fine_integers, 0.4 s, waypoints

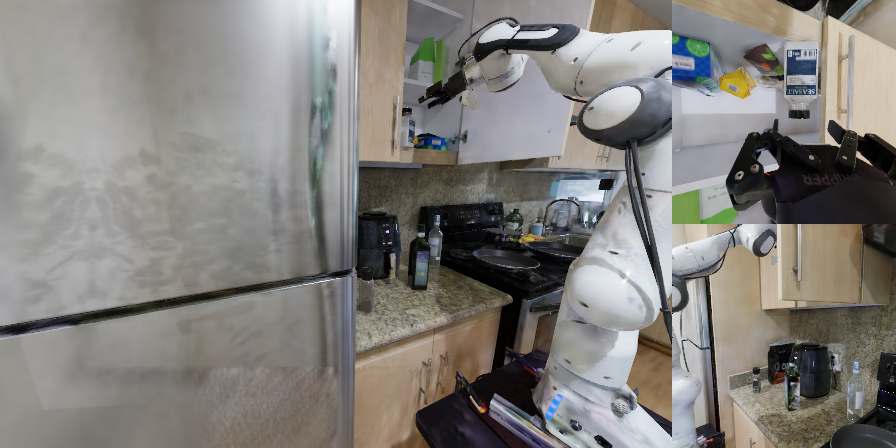R 606 -58 826, 89 34 -31, -36 93 0, 85. Camera -155 665 499, 91 -37 -20, -38 -93 -1
60634,-5794,82607,-3429,18610,2493,8545

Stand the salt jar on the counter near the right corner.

68559,-2104,80609,-4545,18410,3316,6724
